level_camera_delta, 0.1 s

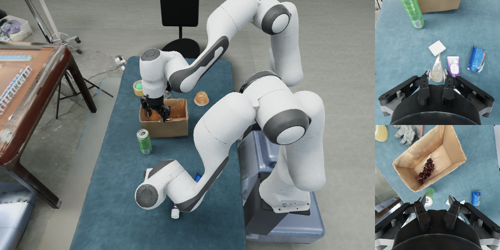R -139 867 711, -3 100 -4, 88 1 -47, 65. L -119 1008 421, 0 91 42, 100 1 -4, 35. Camera 1101, 0 79 61, 100 0 0

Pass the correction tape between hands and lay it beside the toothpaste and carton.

R459526480503501497501 L481539488504500498465
